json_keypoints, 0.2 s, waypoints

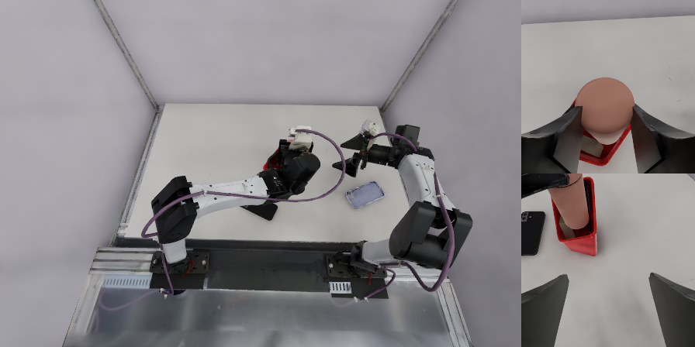R 330 -243 206, 42 86 -27, 90 -44 1, 89. L 335 -78 230, 98 -7 -18, -7 -100 -1, 46. Camera -114 16 848, 49 2 -87, 2 -100 -1
{"right": {"points": [279.1, -346.8, 238.5, 280.7, -219.1, 205.3, 379.0, -267.1, 206.0]}, "left": {"points": [217.3, -69.9, 251.7, 332.8, -111.2, 230.3, 337.5, -45.0, 230.7]}}

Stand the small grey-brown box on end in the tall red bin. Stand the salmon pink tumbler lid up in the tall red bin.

{"right": {"points": [279.1, -346.8, 238.5, 280.6, -219.1, 205.3, 379.2, -267.2, 205.9]}, "left": {"points": [219.2, -70.8, 248.6, 336.3, -89.4, 227.4, 337.8, -68.7, 227.5]}}
